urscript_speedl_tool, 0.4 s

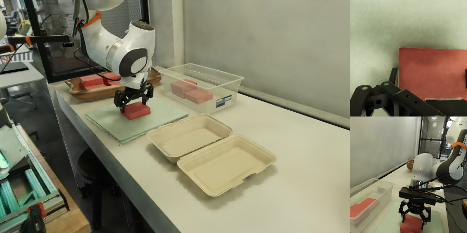R -182 383 843, -25 92 31, 81 2 59, 88. Camera 409, -2 45 89, 100 5 0

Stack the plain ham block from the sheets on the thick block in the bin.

speedl(in_tool([-0.002, 0.000, 0.009, -0.01, -0.56, 0.01]), a=5)
rq_move(0)
